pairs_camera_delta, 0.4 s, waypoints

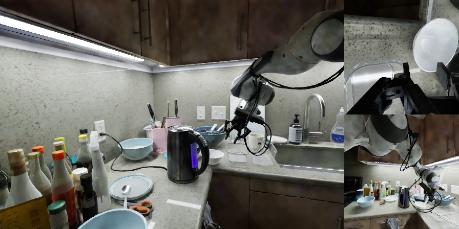R 313 135 892, -36 90 24, -90 -40 17, 44. Camera 419, -4 -99 -15

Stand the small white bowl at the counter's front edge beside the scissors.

position x=-37 y=+89 z=+19 rotation rx=-0.4 ry=-0.5 rz=-0.1 grip=-1
